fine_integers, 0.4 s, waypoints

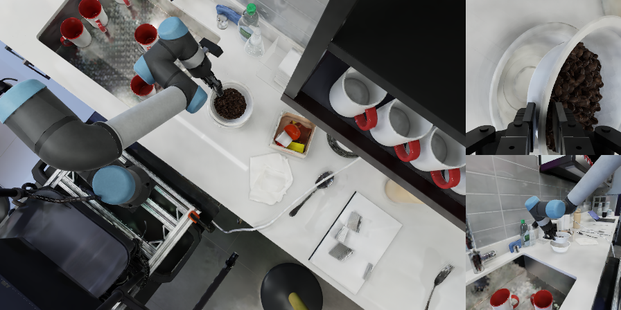R 446 -44 119, -5 -59 -81, -8 -80 59, 14. Camera 201 -302 1433, 8 6 -99, 62 -78 0
44598,-4376,11898,25101,-1188,-334,1416

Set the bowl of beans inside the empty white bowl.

44442,-4501,8298,25102,-1138,-319,1407
